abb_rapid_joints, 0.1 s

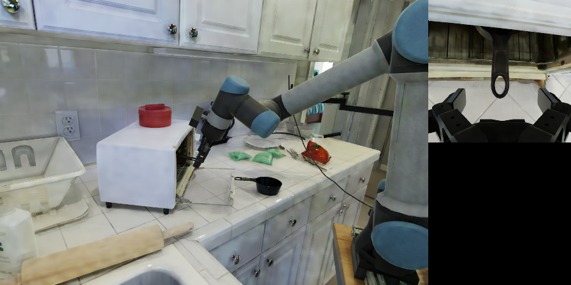R joints -189 -82 116 -151 -92 -30, 595 32 119, 44 -11 -89, 29 -92 26, 85. Camera 237 750 433, 37 -88 -30, -91 -41 6
MoveAbsJ [-188.9,-82.3,116.3,-150.7,-92.3,-30.2], vmax, fine, tool0;
g_MoveTo 84.9;

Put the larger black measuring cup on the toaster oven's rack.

MoveAbsJ [-193.5,-95.0,122.4,-144.4,-90.2,-34.3], vmax, fine, tool0;
g_MoveTo 85.0;
